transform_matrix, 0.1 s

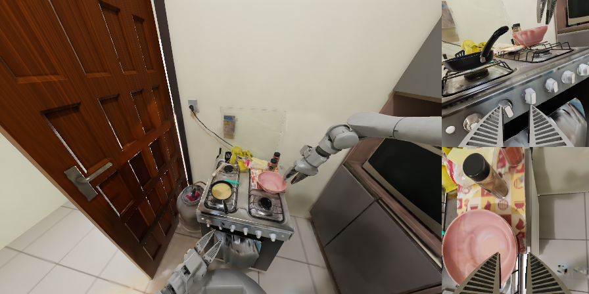R 554 -358 130, 22 22 -95, -19 -95 -26, 40. L 339 41 -24, 77 -60 -22, -64 -74 -21, 39. Base. Camera 51 25 665, 85 -1 -53, 0 -100 0
right matrix: 0.957 -0.191 0.220 0.554 -0.239 -0.947 0.216 -0.358 0.167 -0.259 -0.951 0.130; gripper: 0.040
left matrix: 0.040 -0.636 0.771 0.339 -0.299 -0.743 -0.598 0.041 0.953 -0.207 -0.220 -0.024; gripper: 0.039
base: 0.000 0.000 0.000

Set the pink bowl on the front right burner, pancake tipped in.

right matrix: 0.957 -0.190 0.220 0.555 -0.238 -0.947 0.216 -0.357 0.167 -0.259 -0.951 0.120; gripper: 0.042
left gripper: 0.040
